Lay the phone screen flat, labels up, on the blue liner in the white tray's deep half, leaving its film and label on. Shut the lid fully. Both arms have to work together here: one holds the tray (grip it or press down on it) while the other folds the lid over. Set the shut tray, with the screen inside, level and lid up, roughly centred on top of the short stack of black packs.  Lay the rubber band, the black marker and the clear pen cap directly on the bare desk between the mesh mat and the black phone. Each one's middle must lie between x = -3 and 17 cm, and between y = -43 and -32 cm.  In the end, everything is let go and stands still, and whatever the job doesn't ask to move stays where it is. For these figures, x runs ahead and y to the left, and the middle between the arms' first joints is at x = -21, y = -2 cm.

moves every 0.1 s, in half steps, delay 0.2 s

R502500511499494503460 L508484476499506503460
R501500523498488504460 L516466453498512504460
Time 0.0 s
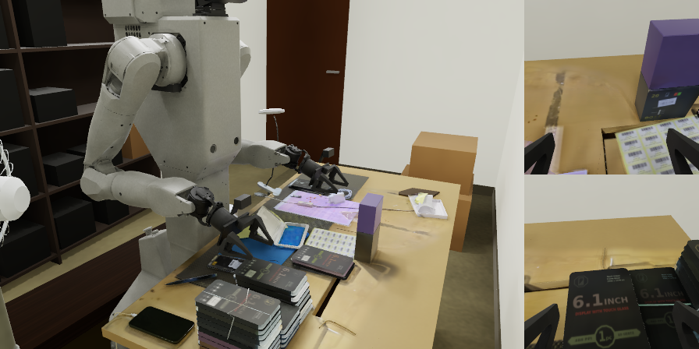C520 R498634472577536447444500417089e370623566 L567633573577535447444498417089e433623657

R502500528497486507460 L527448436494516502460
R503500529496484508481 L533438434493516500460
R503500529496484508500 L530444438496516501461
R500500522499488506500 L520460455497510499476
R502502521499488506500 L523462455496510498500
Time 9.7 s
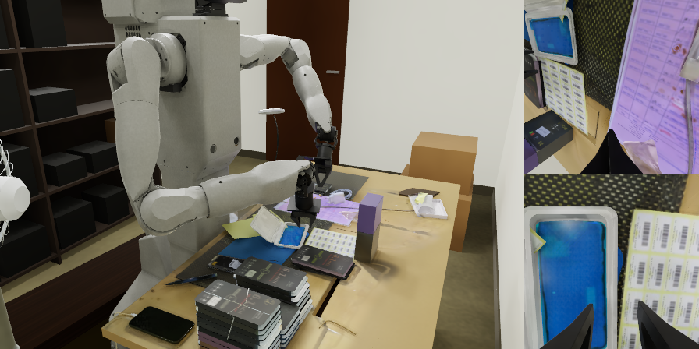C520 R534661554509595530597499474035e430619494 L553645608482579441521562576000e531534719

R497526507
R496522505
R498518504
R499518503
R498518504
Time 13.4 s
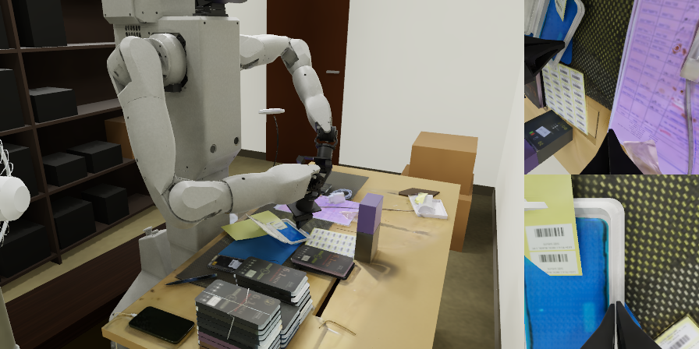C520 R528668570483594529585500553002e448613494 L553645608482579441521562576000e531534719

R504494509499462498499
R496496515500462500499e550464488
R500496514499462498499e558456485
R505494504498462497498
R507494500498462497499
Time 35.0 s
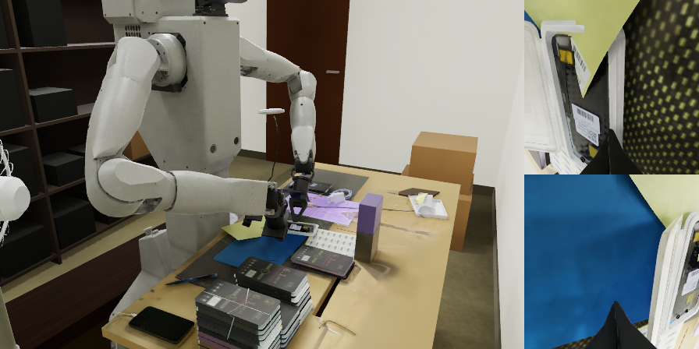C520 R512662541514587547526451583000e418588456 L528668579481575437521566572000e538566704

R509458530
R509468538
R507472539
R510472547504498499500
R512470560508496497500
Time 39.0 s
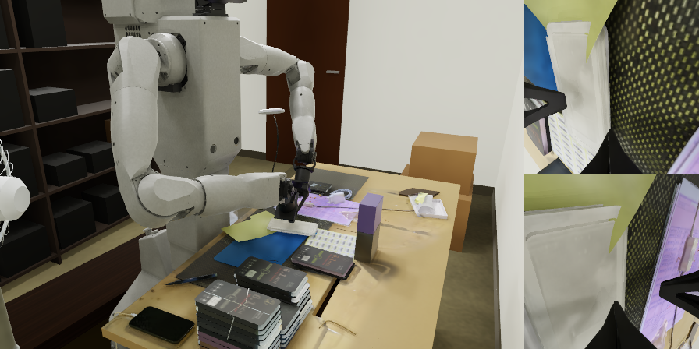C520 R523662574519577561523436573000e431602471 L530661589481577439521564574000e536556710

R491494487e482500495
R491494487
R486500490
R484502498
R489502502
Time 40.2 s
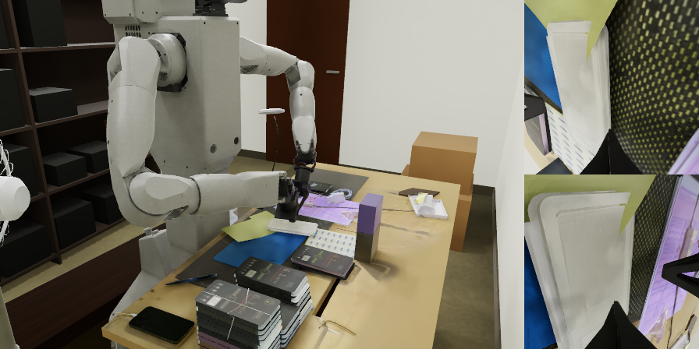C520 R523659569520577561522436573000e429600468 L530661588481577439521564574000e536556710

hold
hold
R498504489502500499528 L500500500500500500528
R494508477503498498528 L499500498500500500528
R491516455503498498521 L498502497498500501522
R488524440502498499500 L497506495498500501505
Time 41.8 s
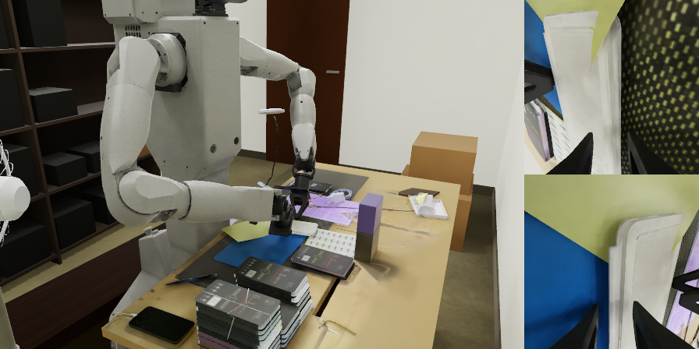C520 R518668562517575564520433572027e424598465 L528666581481574435521567571027e537564706

R511502512 L492510488
R509500513 L493510490
R511500512 L493508493
R509500506 L496508498
R509498506 L494508499
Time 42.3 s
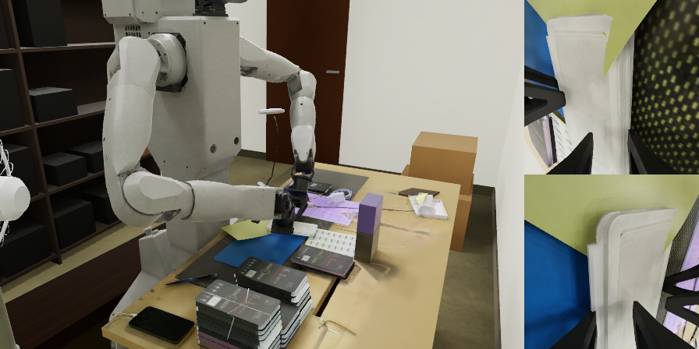C520 R519668564518575564520434572027e425599466 L527666578481573435521568570027e537566704

R508496504 L496508501
R508496504 L497508502
R508496504 L497508502
R508496504 L497508502
R506496505 L497506502
R503498505 L497506502
R502498503 L497506502
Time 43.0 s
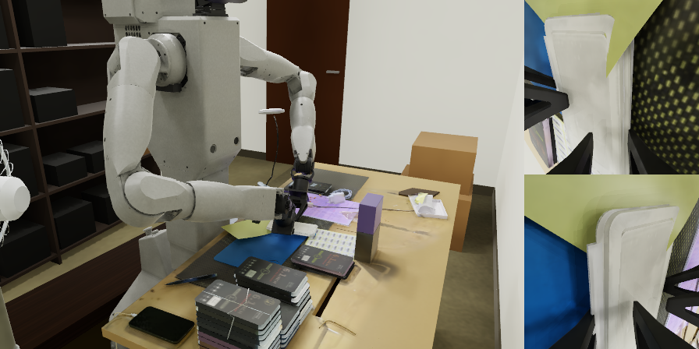C520 R520668564518575564520434572028e426599466 L527666578481573435521568570027e538566704

L497506502
L497506502
L497506502
L497506502
R500500500500500500485 L497506502501500502485
R500500500500500500485 L497506502501500502485
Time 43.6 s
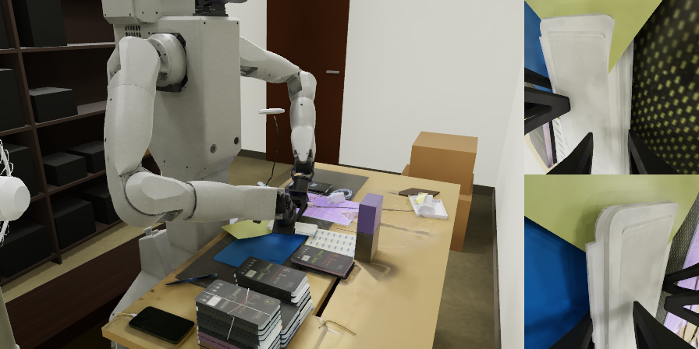C520 R521668564518575564520434572028e426599467 L527666577481574435521568570027e538567704

R498500501500498500487 L496502501498500501492
R497504499498498501490 L494496495
R497504499500500500490 L494496495
R496504501500500500490 L495496496
R497494499 L495488496
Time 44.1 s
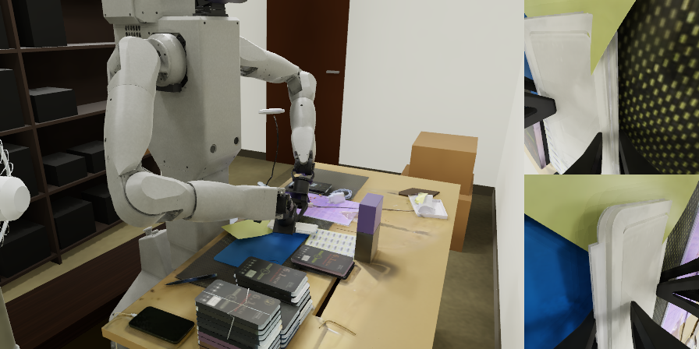C520 R521668564519574564520433571023e426599467 L528668579482575436521566572013e537567704

R499486498 L495480496
R498470501 L493466497
R500458500 L495452496
R503460498 L498454494
R504470495 L503460493
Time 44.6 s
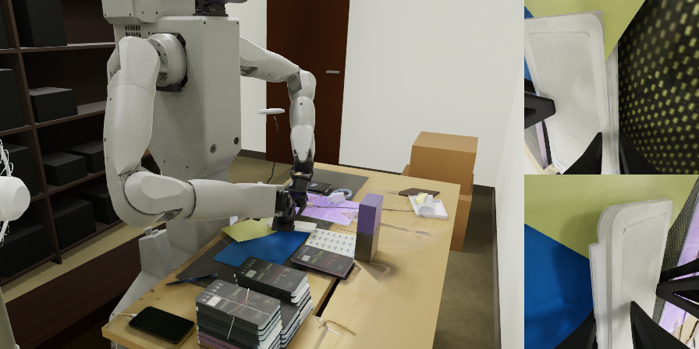C520 R520665565518575564520434572023e426599466 L526666580481575437520566573013e537565705

R504482495 L503474493
R504490495 L500482493
R504496495 L500488493
R504496495 L500488493
R504496495 L500488493
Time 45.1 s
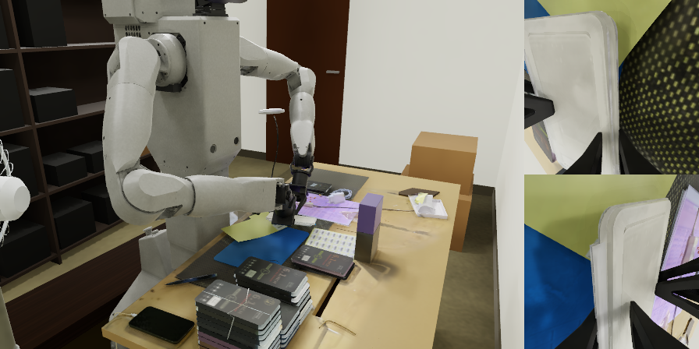C520 R520660565518574564519433572023e426597465 L527662580481575437520566572013e537562707

R502498496 L500488493
L500490493
L499492496
L498496497
L498496497
L498496497
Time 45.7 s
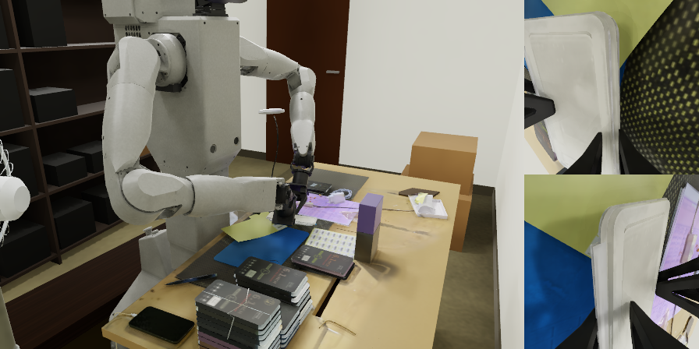C520 R520660564518574565520433571022e426597464 L527661579481575437521566572013e537562707

L498498497
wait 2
L498494497
L498490497
L498488494
L497486492
L497488492
L497490492
L497492492
L495492493
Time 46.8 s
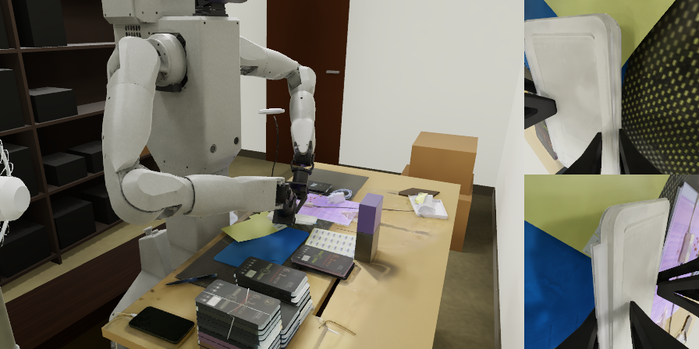C520 R521659564518574565520433571022e426597464 L527660580482576437521566573013e537562707

L495494493
L497496495
L497496495
L497496495
L496496498
L496498498
L498498497
L498498497
L498498497
L498498497
L498498497
L496498498
L498498497
hold
R501514502 L498512497
R501524502 L498524497
R499532503 L496530498
R496524508 L493524505
R490518507 L516548530514498495500
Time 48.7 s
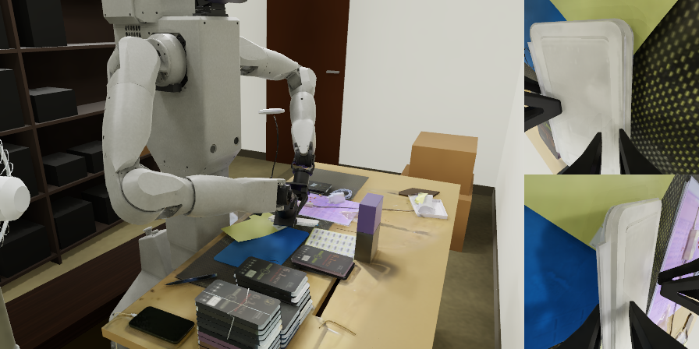C520 R522661563520574564519433571019e426597464 L526658576480572433520570569013e538563706

R493520497 L525554541517496493500
R494524495 L525558541515496494500
R492528496497498502506 L521554539515496494500
R491530494495498503500 L520554537515496494500
R489534491495498503500 L519554535515496494500
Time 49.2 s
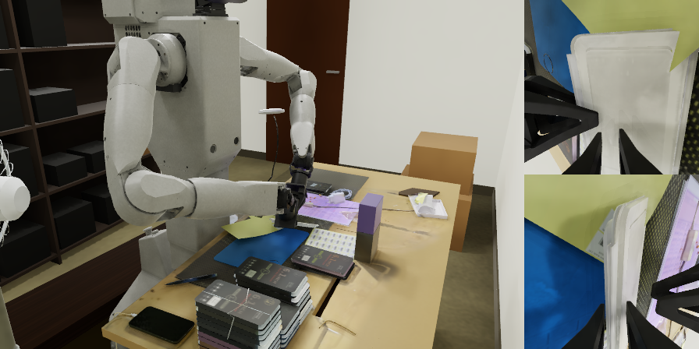C520 R523662565520572567519430569017e427598466 L524659573478569431520572566013e538566704

R486532490493498505500 L520548537515496494500
R486528490492498503500 L520544537513496494500
R486526490492498503500 L520540537513496494500
R485528488493498505500 L521540539515496494500
R485526488493498505500 L521540539515496494500
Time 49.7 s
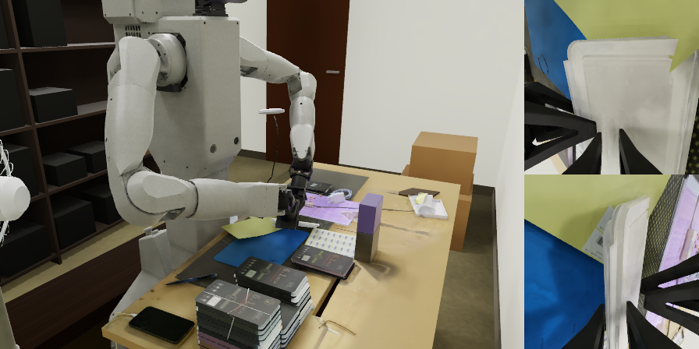C520 R524663566521571567518430569017e427599466 L524661573478569431520572566013e538567704

R485526488493500505500 L523538537514498495500
R486524490493500505500 L516528528509498496500
R486522493493498505500 L508518519508498497500
R487520495495498503500 L508516516508498497500
R488520493495498503500 L507514514506500498500
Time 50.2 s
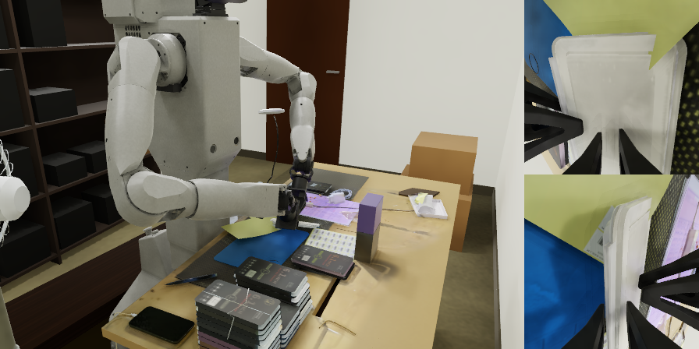C520 R524663566520571567518430569017e427599467 L525663574479571432520571568013e538567704

R487520492495498503500 L506514513
R489516495 L505510511
R489514495 L504508509
R491512497 L503508508
R491510497 L502506506
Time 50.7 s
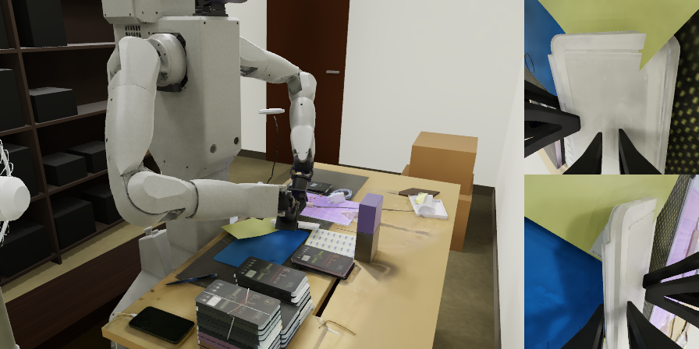C520 R523665566520572566519431570018e427599467 L526664575480572434520569569013e538567704

R492508498 L501504504
R492508498
R492506498
R492506498
R492506498
R494504499
R494504499
R494504499
R494504499
R496504498
R496502498
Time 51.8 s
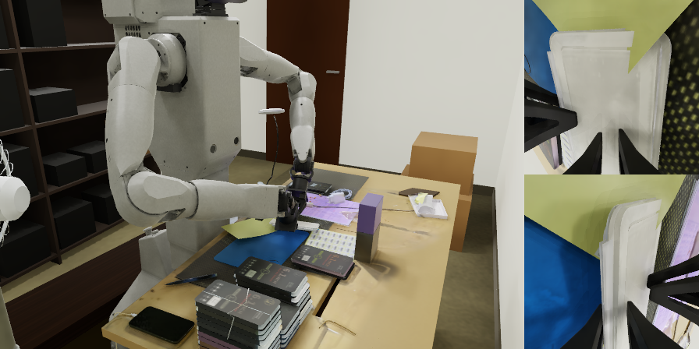C520 R522666565519573566519432571018e427599467 L526665576480573434520569570013e537567704

R494502499
R496502498
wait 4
R500500500500500500514 L503498501500500500516
R500500500500500500510 L502498503500500500516
R507486503507504500505 L504498509500500500511
R509484499 L504504517
R509486496 L502504518
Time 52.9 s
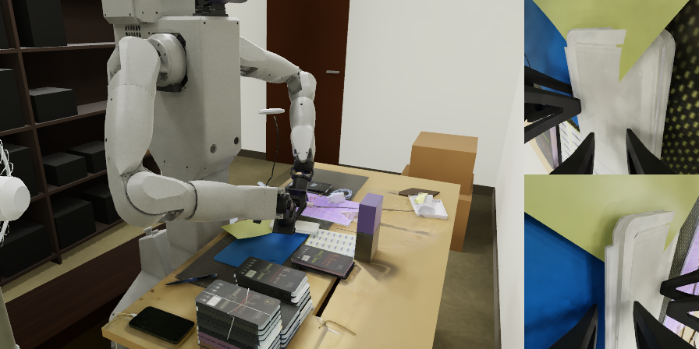C520 R521668564517575564518434573028e426599467 L526665577480572434520569570026e537566704

R508486494 L500508514
R511486495 L498512516
R511486495 L497514517
R513486494 L498516518
R514486495 L497516517
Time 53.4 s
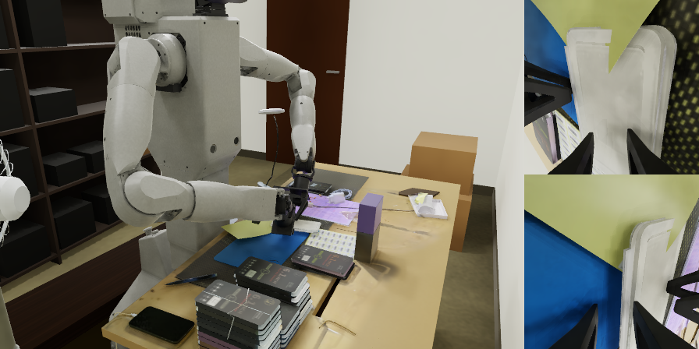C520 R519668563517575565519433572028e426599466 L528665579480572433521569569026e537565705

R515486497 L496514515
R516486499 L497514514
R516486499 L497514514
R514486500 L496514515
R510490500 L496514515
R507492503 L497514514
R504494502 L496514512
R504494502 L496514512
R502496503 L496514512
L496514512
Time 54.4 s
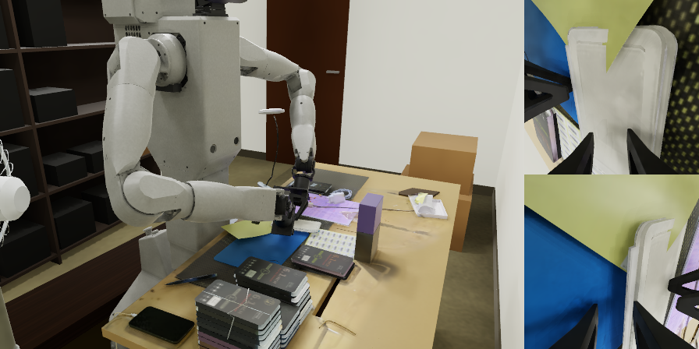C520 R519668563517574565519433572027e425598466 L528665579480571433521570568026e537564706

L495514513
L496514512
L497500507
L500484500
R504498502 L501476504
R505496504 L501468504
R510496508 L504470509494500502500
R516496509 L506470513489498502500
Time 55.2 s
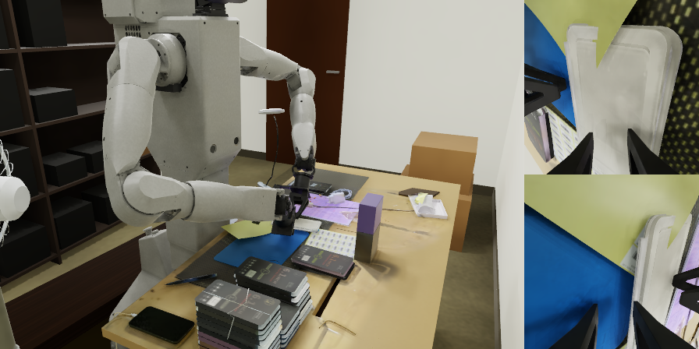C520 R520668562517574565520433572027e426598466 L529665584482576438521565573027e537562707

R520494511 L505478514491500504500
R520496511 L499488513492502503500
R514498507 L494488499491502504500
R511502505 L489494488491500504500
R508504504 L487494477491502504500
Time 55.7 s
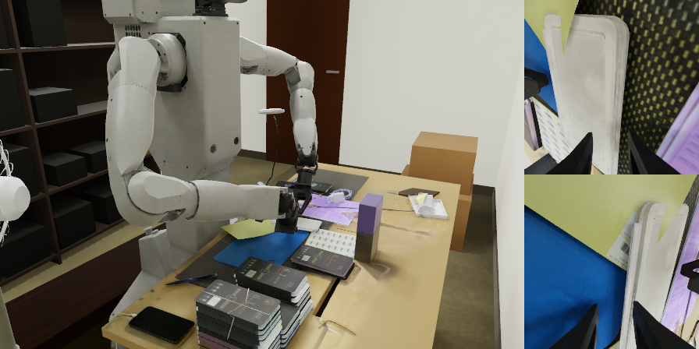C520 R522667564517574565520433571027e428599467 L533665592483577438521564574028e535557711

R508504504 L485496474491502504500
R508502504e513494498 L485494471489502505500
R505500504e511494498 L485486471488502503500
R507500500 L485488471489502502500
R504504502 L485492471491502504500
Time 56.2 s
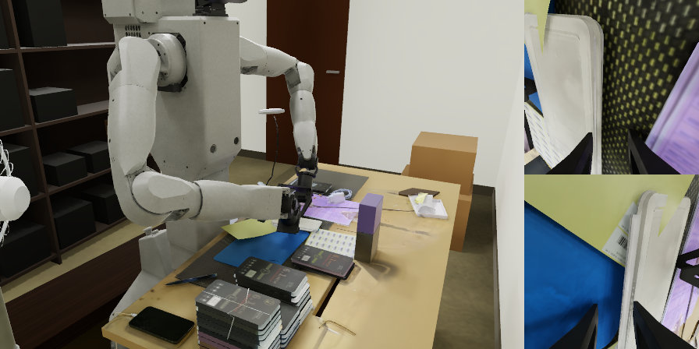C520 R524668565517574565520433572027e430599468 L534669593483577439520564574028e535557711

R504504502 L485496471491500504500
R502502503 L484494470491500504500
L484492470491500504500
L484492470491500504500
L484494470491500504500
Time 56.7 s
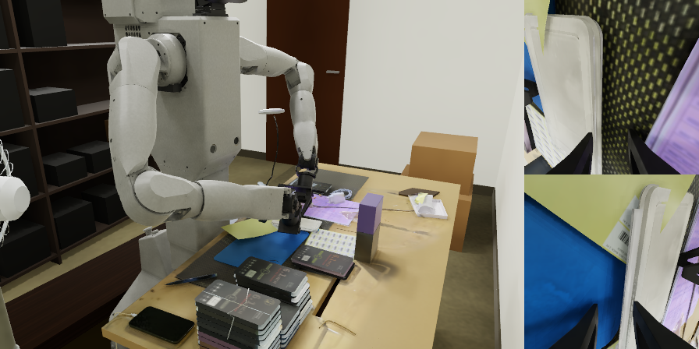C520 R525668565517574565520433572027e431599468 L534669593483576438521565573028e535557711

L484494470491500504500
L484492470491500504500
L484492470492500503500
L484492470492500503500
L485494471492500503500
L484494470492500503500
L484492470492500503500
L484492470492500503500
L484492470492500503500
R499500506499504498500 L488490479492506503500
R498500511500508500500 L492488484492510503500
R496500515502508499500 L494486487492512503500
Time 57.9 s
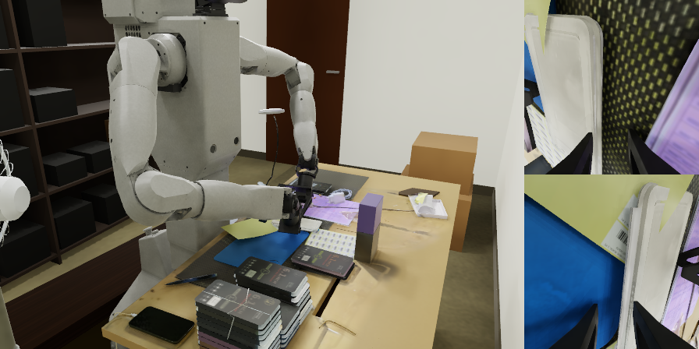C520 R526668565518574564520433572027e431599468 L534669593482576437521565573028e535557711

R491498516503506501500 L495484489492510503500
R490500517 L495484486495506503500
R492502517 L493484478495504503500
R495502518 L491482477494502502500
R494500516 L491482477494502502500
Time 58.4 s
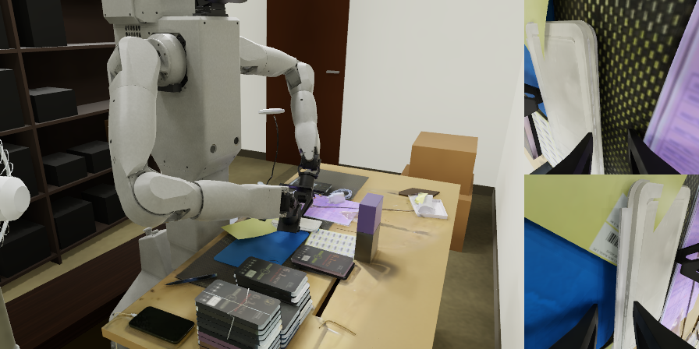C520 R526668567522574563523433571027e430600469 L533669594478575438525566571028e535558710

R493500512 L491482477492502503500
R495500506 L491482477492502503500
R495502503 L491482477492502503500
R495500503 L491482477492502503500
R495500503 L492484481494502502500
L495490486
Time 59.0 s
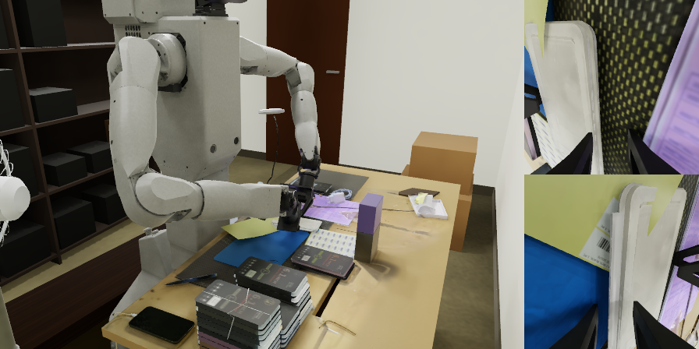C520 R526668569522574564523433570027e430601469 L533669594477575438525566571028e535558710

L495492489
L497494492
L499496496
hold
hold
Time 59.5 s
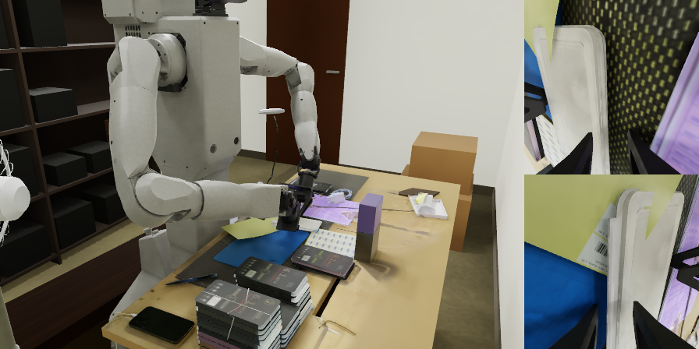C520 R525668569522574564523433570027e430601470 L532668592477575437525567570028e536558710

hold
R502500506500504500500 L498500489
R503500512 L496502483500502500500
R500500514500504500500 L496502481
R503498515 L499502484
R501498516 L499504488
R502500511 L499504491
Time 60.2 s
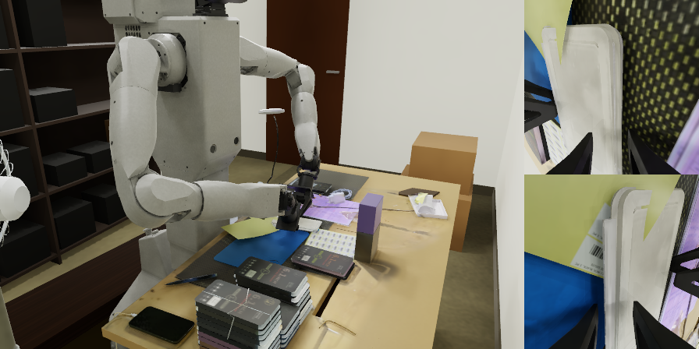C520 R525668571523574563525433570027e430602470 L531667589476574437526568569028e536560709

R502500511 L500502490
R501500509 L500502490
R502500506 L502500492
R502500503 L502500496
hold
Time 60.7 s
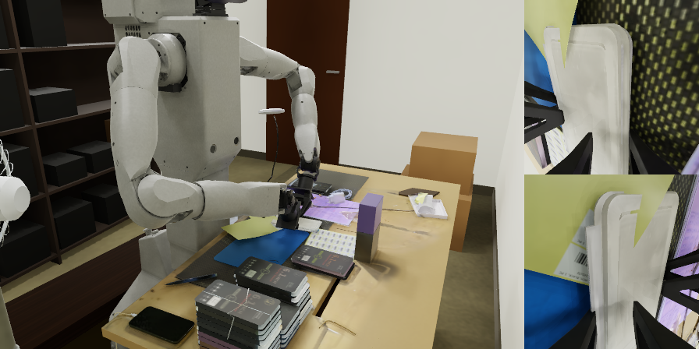C520 R526668572523575562525434570027e431602471 L531668587476574438526567569028e536562708

R502500503
R501498504
R501498504
hold
hold
hold
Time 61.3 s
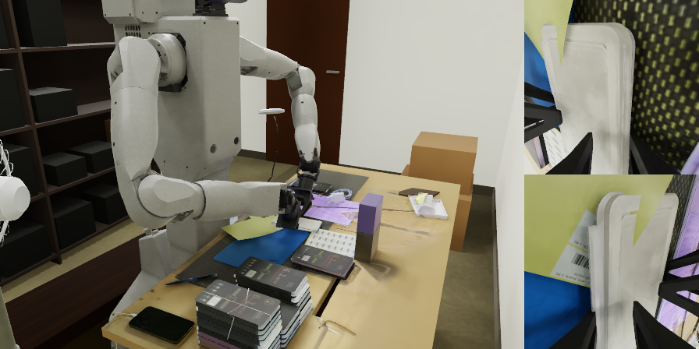C520 R526668573523575562525433570027e431603472 L531668587476575438526567570028e537562707

R500500500500500500485 L502500499500500500485
R500500500500500500485 L500500500500500500485
R499498503500500500492 L498496497498500501491
R499496506 L495494493497500502495
R501496504 L497496495498500501495
R499496503 L497496495498500501495
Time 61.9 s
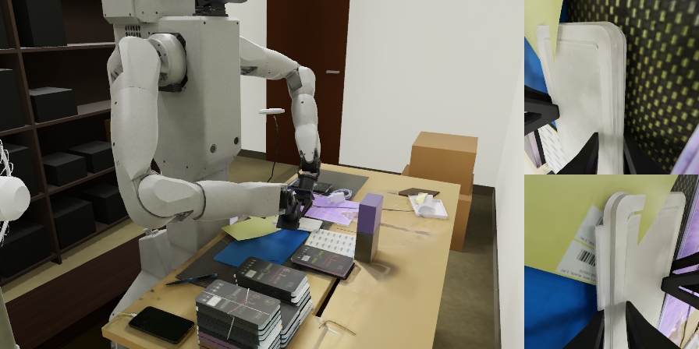C520 R526669572524575562526434571016e431603471 L532669588477575439526566571019e537561708

R499490503502500499506 L497486495498500501505
R499482503 L497476495
R499468503 L498462497
R501458502 L498450494
R501462502 L500454493
R500472500 L502464492
R498486501 L499480491
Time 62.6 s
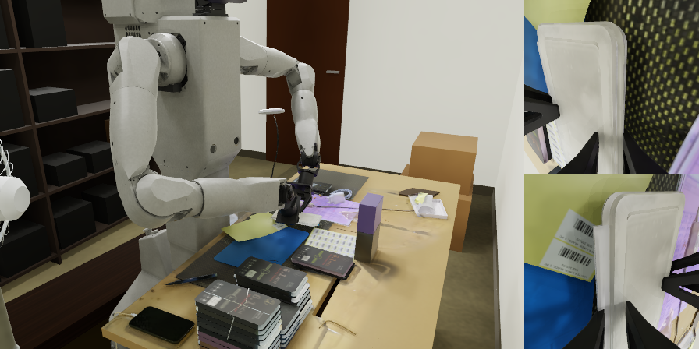C520 R526663573524575562526433570016e430602470 L532663588476576439526565571018e536558709

R500494500 L495490493
L495496496
L495496496
L494496495
L495496496
L495496496
L497496495
L498496497
L498496497
L498498497
L498498497
L498496497
L498498497
L498498497
L498498497
L498498497
L498498497
R502498489 L500496483498502501500
R505498475500502500500 L503494469
R508496448500504500500 L509492443498506501500
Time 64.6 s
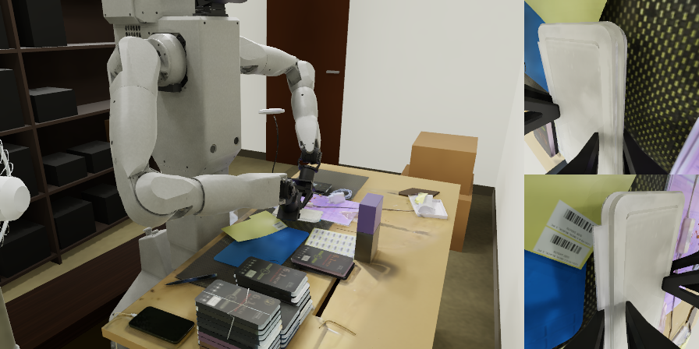C520 R526660572524575562526433570016e430600468 L532660588476576439526566571018e537558709

R512494432500506500500 L515490422497506499500
R512494439 L515490429496506498500
R510496440498506501500 L515490429497504499500
R512494439500506500500 L514492428498506501500
R511496442 L511494434
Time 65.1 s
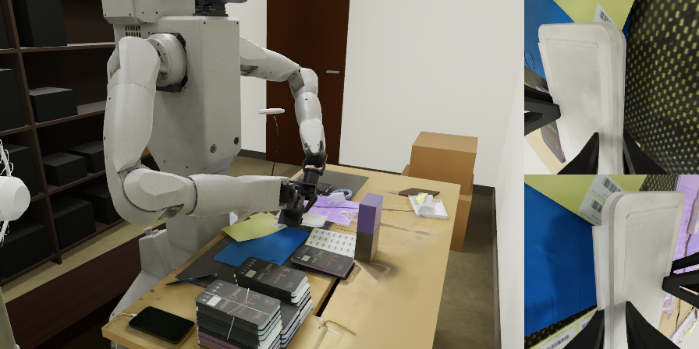C520 R528658560526575561528434569016e427596464 L534659575474575440529566570018e540565703

R512498436500506500500 L512496429497504499500
R512500436500506500500 L514496425498506501500
R513498441500506500500 L513496431
R512498436500506500500 L513496426497504499500
R511500434 L514498425497504499500
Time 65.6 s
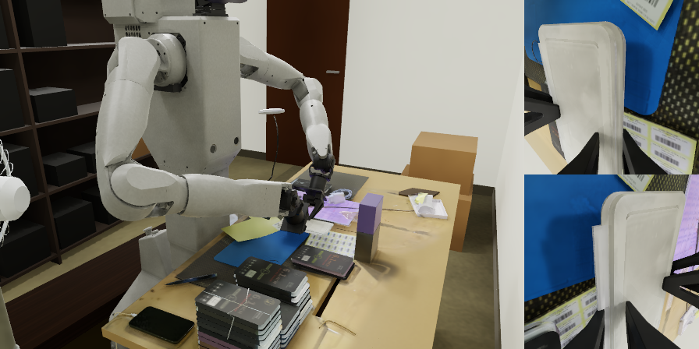C520 R530658545529575560532433568016e423592460 L537658560471576441532565569018e544574692

R513498441500506500500 L513498431498504501500
R512500439 L512498429498504501500
R512500436500506500500 L514498425498504501500
R514498439 L513498431497504499500e506538441
R512502439500504500500 L512500429497504499500e504538439
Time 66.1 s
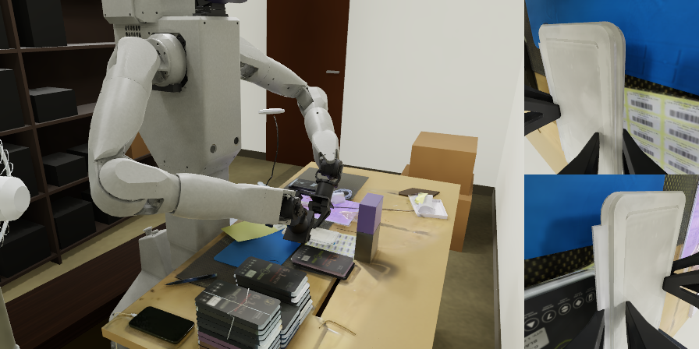C520 R533658528531575559535434566016e419588456 L541658544468575443535566567017e548583678

R509508443500504500500 L510506433
R508508456 L506510445501502502500
R508508466 L504510456
R509510470 L504512463498502501500
R508510473 L504514466
